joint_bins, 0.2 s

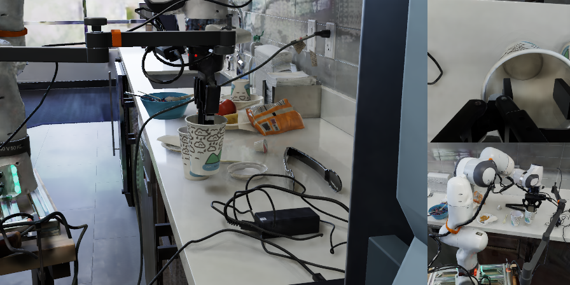R joints -21 8 -31 -116 4 122 -42, 360 -444 150, -3 0 -100, 20 98 -1, 47. Camera -111 -1482 424, 41 87 -26, 90 -43 -1

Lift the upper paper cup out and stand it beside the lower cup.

128 132 128 124 131 135 126 135
